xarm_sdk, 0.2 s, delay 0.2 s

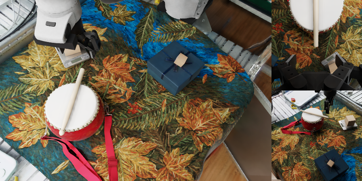R 541 -43 210, -6 -3 -100, 50 -87 0, 85. Camera 773 346 748, -39 -29 -87, -63 78 3
arm.set_servo_cartesian([541.2, -43.5, 209.9, -179.9, 4.1, 29.8])
arm.set_gripper_position(850)

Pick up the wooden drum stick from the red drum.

finish()
